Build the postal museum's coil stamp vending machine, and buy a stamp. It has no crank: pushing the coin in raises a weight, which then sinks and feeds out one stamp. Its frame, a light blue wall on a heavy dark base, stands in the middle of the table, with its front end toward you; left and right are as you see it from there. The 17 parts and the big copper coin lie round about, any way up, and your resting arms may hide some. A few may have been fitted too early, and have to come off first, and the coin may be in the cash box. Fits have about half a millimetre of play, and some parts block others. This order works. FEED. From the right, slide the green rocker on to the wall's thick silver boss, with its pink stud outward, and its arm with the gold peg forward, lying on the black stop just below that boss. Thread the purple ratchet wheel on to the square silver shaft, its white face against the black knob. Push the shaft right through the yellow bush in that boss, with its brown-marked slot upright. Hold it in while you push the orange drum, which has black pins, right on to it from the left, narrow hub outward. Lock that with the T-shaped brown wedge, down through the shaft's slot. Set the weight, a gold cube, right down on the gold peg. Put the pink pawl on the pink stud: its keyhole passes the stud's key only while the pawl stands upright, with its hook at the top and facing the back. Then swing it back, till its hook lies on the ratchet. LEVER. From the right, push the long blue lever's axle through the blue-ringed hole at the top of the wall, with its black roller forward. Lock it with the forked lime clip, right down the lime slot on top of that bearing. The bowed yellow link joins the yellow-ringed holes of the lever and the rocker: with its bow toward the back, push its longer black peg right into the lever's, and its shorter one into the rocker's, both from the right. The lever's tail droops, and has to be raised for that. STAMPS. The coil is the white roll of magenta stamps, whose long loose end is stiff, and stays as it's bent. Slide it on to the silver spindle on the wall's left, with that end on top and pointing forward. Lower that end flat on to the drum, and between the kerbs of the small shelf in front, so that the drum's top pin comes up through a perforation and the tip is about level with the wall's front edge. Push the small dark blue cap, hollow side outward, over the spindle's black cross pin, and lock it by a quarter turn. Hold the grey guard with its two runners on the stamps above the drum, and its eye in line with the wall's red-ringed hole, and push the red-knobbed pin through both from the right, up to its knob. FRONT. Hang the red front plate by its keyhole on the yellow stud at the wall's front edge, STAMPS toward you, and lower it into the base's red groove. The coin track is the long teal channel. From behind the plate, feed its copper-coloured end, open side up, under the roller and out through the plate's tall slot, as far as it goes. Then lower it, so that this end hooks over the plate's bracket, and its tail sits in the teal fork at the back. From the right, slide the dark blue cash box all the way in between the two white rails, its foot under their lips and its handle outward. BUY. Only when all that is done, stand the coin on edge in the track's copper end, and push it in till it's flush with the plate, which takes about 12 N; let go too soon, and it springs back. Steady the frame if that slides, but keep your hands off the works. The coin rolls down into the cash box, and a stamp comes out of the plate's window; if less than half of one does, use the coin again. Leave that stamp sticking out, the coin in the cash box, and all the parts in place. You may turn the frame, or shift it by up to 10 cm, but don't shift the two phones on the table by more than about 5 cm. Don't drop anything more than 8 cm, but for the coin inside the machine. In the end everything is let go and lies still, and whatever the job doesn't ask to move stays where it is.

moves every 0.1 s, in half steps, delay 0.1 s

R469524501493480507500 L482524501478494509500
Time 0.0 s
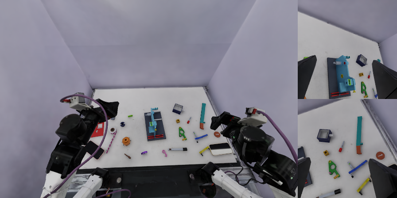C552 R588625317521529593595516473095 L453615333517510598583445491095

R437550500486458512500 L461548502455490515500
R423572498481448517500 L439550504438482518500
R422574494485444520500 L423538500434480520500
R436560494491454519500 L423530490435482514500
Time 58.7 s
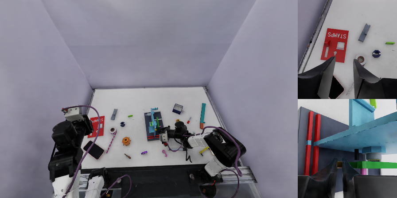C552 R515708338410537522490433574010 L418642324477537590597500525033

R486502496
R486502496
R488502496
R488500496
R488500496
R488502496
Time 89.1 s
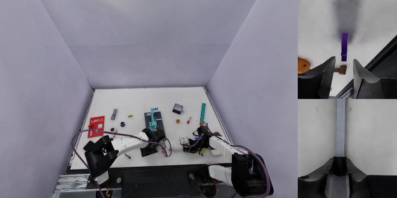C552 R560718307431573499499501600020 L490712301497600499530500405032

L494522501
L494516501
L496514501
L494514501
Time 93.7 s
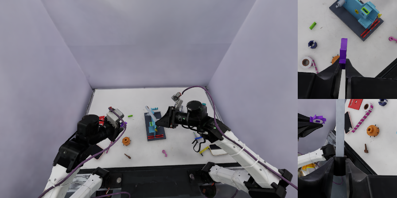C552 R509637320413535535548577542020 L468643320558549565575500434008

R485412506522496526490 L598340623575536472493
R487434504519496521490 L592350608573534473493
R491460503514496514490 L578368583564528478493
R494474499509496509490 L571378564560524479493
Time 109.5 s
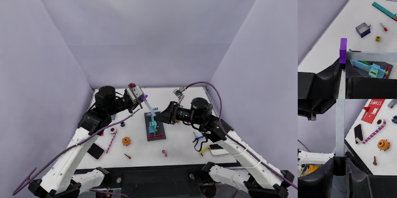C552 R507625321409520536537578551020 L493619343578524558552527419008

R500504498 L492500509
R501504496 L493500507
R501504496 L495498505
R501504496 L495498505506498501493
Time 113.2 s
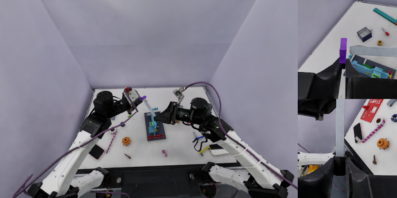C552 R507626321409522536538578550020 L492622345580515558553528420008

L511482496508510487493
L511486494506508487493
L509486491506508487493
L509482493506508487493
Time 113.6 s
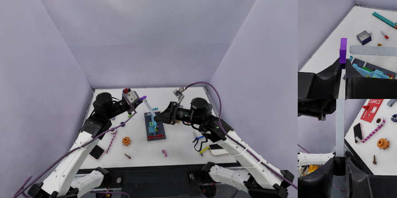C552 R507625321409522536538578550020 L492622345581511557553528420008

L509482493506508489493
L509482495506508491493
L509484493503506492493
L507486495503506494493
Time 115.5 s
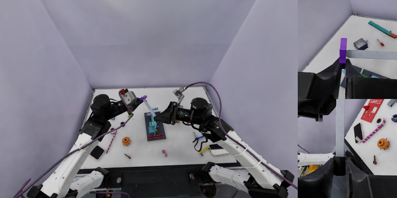C552 R507625321409521536538578550020 L493619343584504554552527419008

L510510489
L510512487
L512514488
L512514488
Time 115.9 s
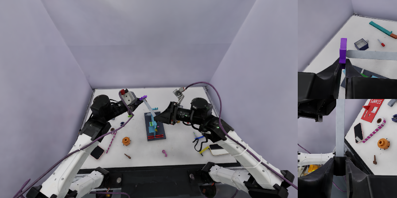C552 R507625321409521535538578550020 L493619342583503556553527419008

L512512488
L512512488496504501493
L512512490496506501493
L512512490496506501493
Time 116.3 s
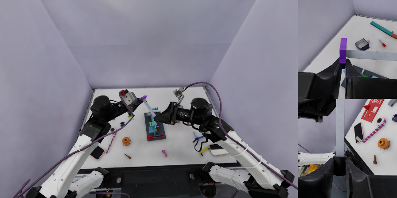C552 R507625321409521535537578550020 L493619342582503557554527420008

L512512490496506501493
L510510489498506502493
L510508489498506502493
R498496502 L508506491498506500493
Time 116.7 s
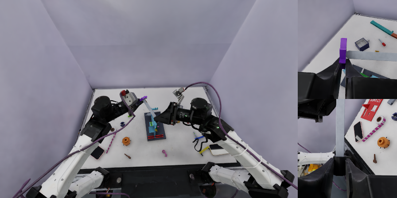C552 R507626321409522535538578550020 L493620342582504557554527420008

R498494502 L508504491498506500493
R498494502 L508504491498506500493
R499494504 L508504491498506500493
R499494504 L508502491498506500493
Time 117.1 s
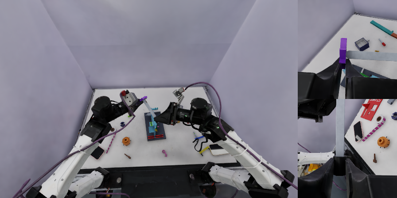C552 R507626320409522535538578550020 L493620342582504557554527420008

R499494504 L505502497
R497494504 L502502502500504502493
R498494502 L499502506
R498494502 L496500512
R499494504 L493500517
R499494504 L493500517
R499494504 L493500517
R498494502 L494498515
R497494504 L494496515
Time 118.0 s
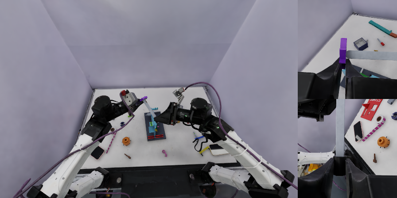C552 R507626320409522535538578550020 L493621343583504555552527419008

R499494504 L494496515
R499496504 L492496513
L490494513502494502493
R501500496 L488496510502492502493
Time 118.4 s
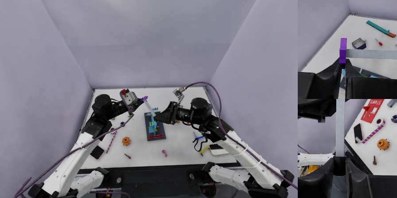C552 R507625321409521536538578551020 L494620343585504552550526417008

R501502496 L490498511502492502493
R501504496 L490500511502492502493
R501504496 L492500509502492500493
R503504496 L492500509502494500493
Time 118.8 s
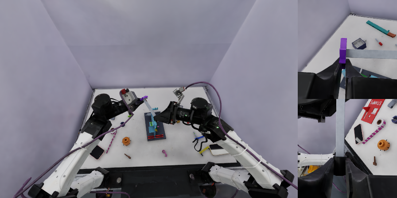C552 R507625321409520536537578551020 L494620343585504552550526417008

R502504498 L492500509502494500493
R502504498 L492500509502494500493
R501504496 L495500505
R501504496 L495500505
R501504496 L497500504
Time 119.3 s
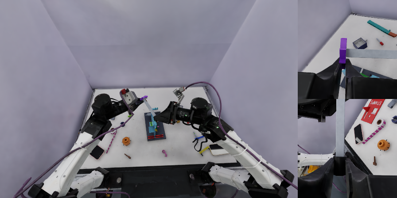C552 R507625321409520536537578551020 L493620343584505553550527418008

R502504498
R503504496
R502504498
R501504496
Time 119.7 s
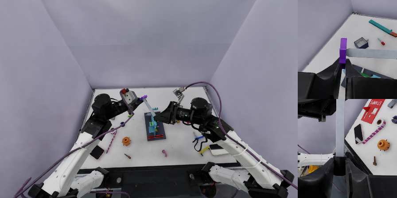C552 R507625321409520536537578551020 L493620344584505554551527419008

R501504496
hold
hold
hold
hold
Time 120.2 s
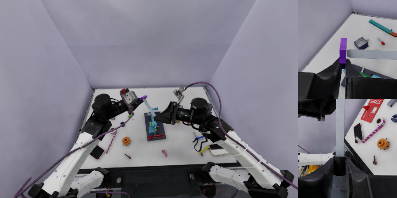C552 R507625321409521536538578550020 L493621344584505554551527419008

L500496498
L500494498
L500496498
hold
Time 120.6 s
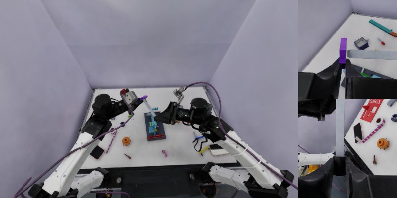C552 R507626321409522536538578550020 L493621344584505554551527419008

L496496499498502498493
L494496499
L494496499
L497496495
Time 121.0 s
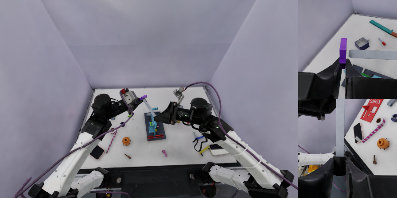C552 R507626321409522536538578550020 L492620344583504555552527419008

L501496494
L501496494
L501496494
L501496494
L501496494
L501496496
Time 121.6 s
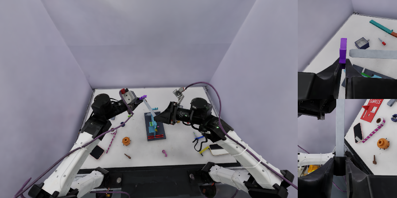C552 R507626321409522536538578550020 L492620344584504555552527419008

L500496498
L500496498
L498496498
L498496500
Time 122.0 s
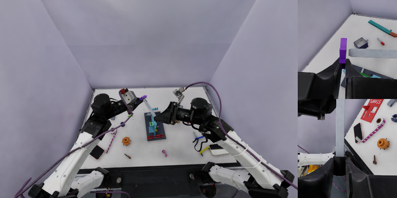C552 R507625321409521536538578550020 L492620344584504554551526418008

L498496500
hold
hold
hold
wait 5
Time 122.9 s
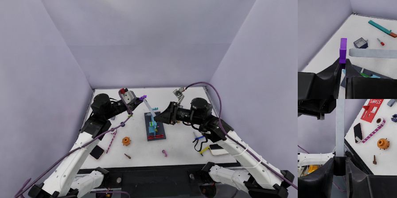C552 R507625321409521536538578550020 L492620344584504554551526418008

hold
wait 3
L505504495
L509504491
L511502492
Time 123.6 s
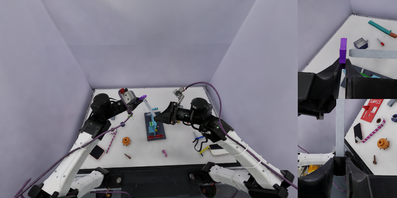C552 R507625321409521536538578550020 L492620344584504554551526418008

L511504498
L508504501
L503504505
L502504502
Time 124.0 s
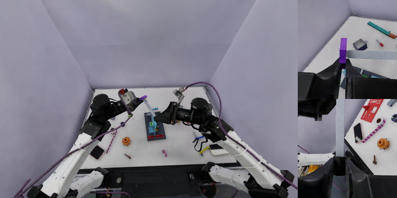C552 R507625321409521536538578550020 L493619343585503553551527418008

L500504500
L498506500
L496508499
L496510501
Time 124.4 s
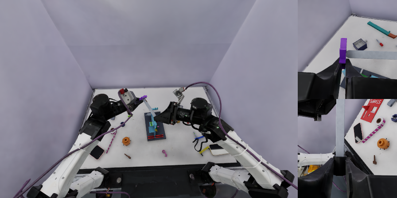C552 R507625321409521536538578550020 L493619343584504553551527418008

L498512502
L504516503
L506518503
L507518505
L507516507
L507516507
L507514507
L505512507
L505510507
L503510507
L501510506
L501512506
L499512506
L501514504
L501514504
L505514505
L505516505
L508516501
L508516499
L511516498
L511518494
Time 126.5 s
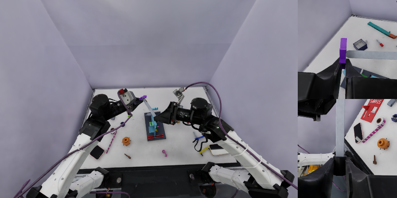C552 R507625321409521536538578550020 L492618342584503554551527418008

L511520492
L514522490
L513524492
L513526492
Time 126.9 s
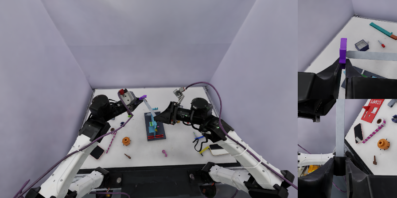C552 R507625321409521536538578551020 L492617342583502556553527420008

L513526492
L513526492
L513528492
L513524494
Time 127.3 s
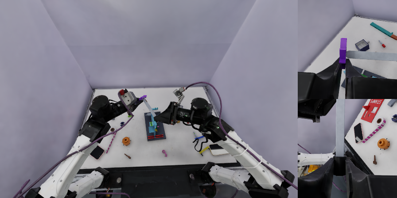C552 R507625321409521535538578550020 L492618342582503556554527420008

L513518494
R499494504 L513512496
R497492504 L511510496
R497492504 L511510496
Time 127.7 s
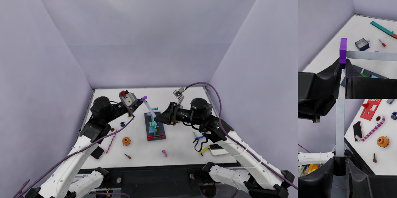C552 R507626321409523535539578549020 L493619342582503557554527420008

R497492504 L509510495
R497492504 L509508495
R497492504 L509508495
R496492501 L504508499
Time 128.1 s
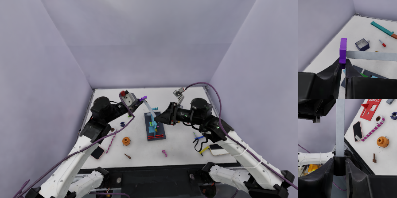C552 R507626321409523535539578549020 L493619342582503557554527421008

R498492502 L501506504
R498492502 L501506504
R497492504 L499506508496506501493
R497492504 L496504512496506501493
R498494502 L492500513496506501493
R500494500 L490496513498506500493
R502494500 L491490509
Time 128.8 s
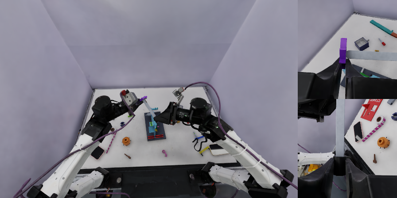C552 R507626321409522535538578550020 L493621343583504555553526419008

L488486512
L488488512
L488488512
L488486512
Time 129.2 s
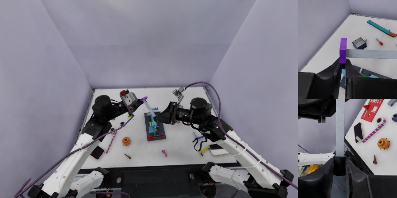C552 R507626321409522535538578550020 L493621343584504553551526418008

L486488512
L488488510
R503500496 L489490508
R503502496 L491494507
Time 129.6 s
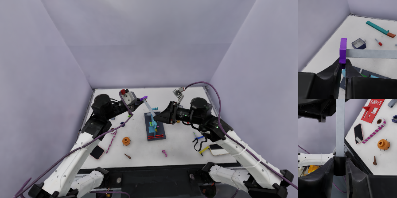C552 R507625321409521536537578551020 L493620343585504552549526417008

R503504494 L491496507500494500493
R503504494 L491496507500494500493
R503504496 L491498507500494500493
R503506496 L493498507
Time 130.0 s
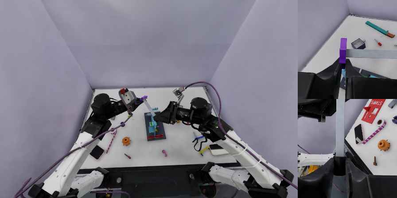C552 R507625321409520535537578551020 L493620343585504552549525417008

R503506496 L493498505
R503506496 L495500505
R502506498 L495498503
R502506500 L497498504
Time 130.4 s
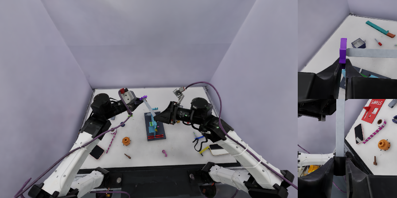C552 R507624321409520535537578551020 L493620343585504552550525417008

R500508500 L498496502
R500512502 L500494502
R500512502 L500494500
R500512502 L500494500
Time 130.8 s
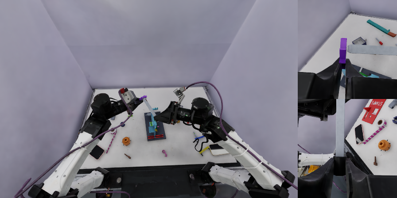C552 R507624321409520536537578551020 L492621344584505553551525417008

R498510502 L500494498
R498508502 L502494498
R498508502 L500494498
R499508504 L500494498
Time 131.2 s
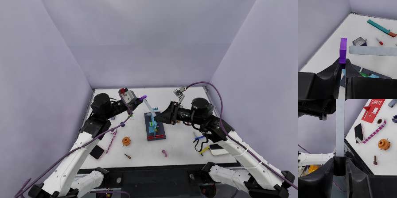C552 R507624321409521536537578551020 L492621344584505554551525418008

R498506502 L502494498
R505542521491516491490 L502494498
R510578538485530481490 L500496498
R524628550476544470490 L500496498
R535666550470552463490
R548684542468556456490 L482502513492488501493
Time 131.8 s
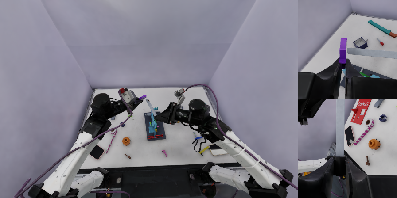C552 R509634326416530546550576542020 L492620344584505554551525418008

R557684535471558453490 L461506528482476501493
R573676526475558451490 L422514532473460502493
R586672520480558448490 L391526533467446501493
R602670510485556445490 L361550520462434500493
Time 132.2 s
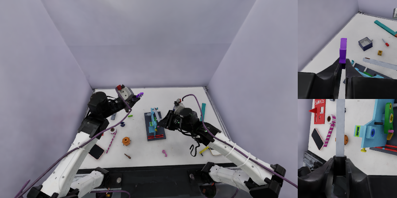C552 R517660330439554558574566516020 L486618347578506562560523423008

R611664504487554441490 L344558503460428498493
R624654496493552440490 L333564483460424496493
R633644489498552437490 L330580471459422493493
R643634482502548436490 L337602458455422493493
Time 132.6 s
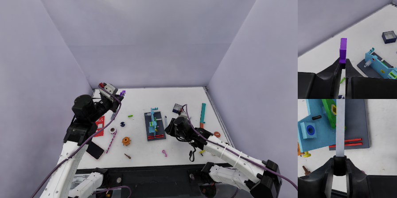C552 R531684330471571564590543494020 L463618348552511585584514447008

R647622477507546432490 L342612450453422490493
R631606478509538441490 L350614437455422489493
R615594480510530449490 L354612426458422487493
R588586480506520461490 L371606419461426488493
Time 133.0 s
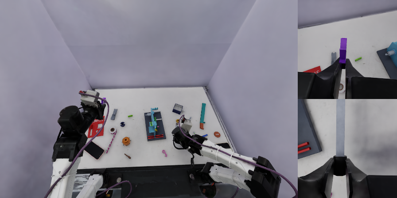C552 R549703325504575566596515478020 L439626340517521596598505482008

R565582484504514472490 L386598417465432488493
R540554490505510483490 L414588430471446489493
R525528498506508491490 L432580443473456492493
R514504504509508495490 L459566465477472492493
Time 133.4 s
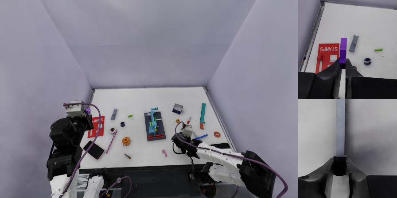C552 R558715322517575564596501474020 L422633328486528595599501514008

R514500504509506497490 L479554482481484493493
R516502501507506495490 L489552494483492493493
R518504499505506493490 L492548497483496495493
R517504497503506494490 L494544497485496495493
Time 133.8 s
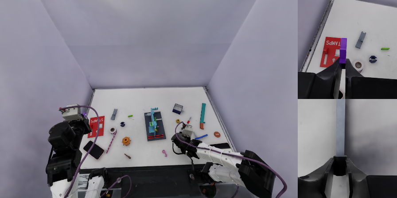C552 R557715323517573566596502473020 L419635325479530593598500522008

R513502496503504494490 L494540497486498496493
R509502497 L496536497486498496493
R507502497 L498526500490498496493
R505502497 L502512502
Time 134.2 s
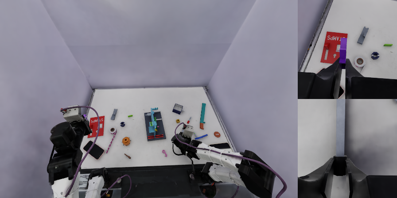C552 R559715323520571567596501471020 L418639324478535591597500524008

R505502497 L502504502
R503504496
R503504496
R503502496
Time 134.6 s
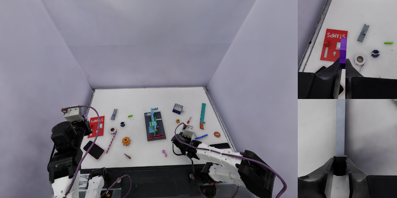C552 R559715323520571567596501471020 L418641324478537590597500524008

hold
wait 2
R500506500496500501490
R500512502
R500514502
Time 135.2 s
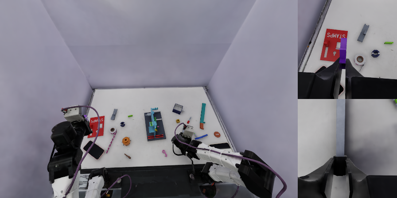C552 R560715322521572567596500471020 L418641324478537590597500524008

R498518502493498503490
R493516503495498505490
R491514505497498506490
R489516504497498506490
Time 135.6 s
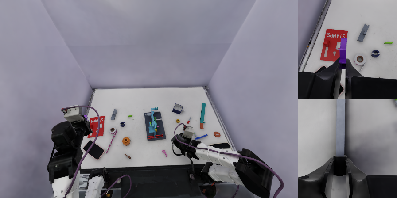C552 R561718322522573565595498470020 L418641324478537590597500524008

R489512504497498506490
R489506504497498506490
R489506502497498506490
R491506503497498506490
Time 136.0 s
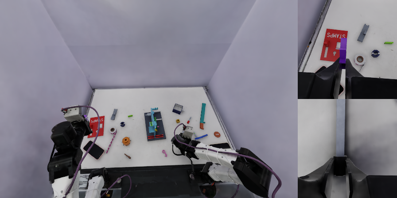C552 R560718322522572565595498470020 L418641324478537590597500524008

R491506503497498506490
R492506501497498506490
R492506501495496505490
R494506499495496503490
R494506497495496503490
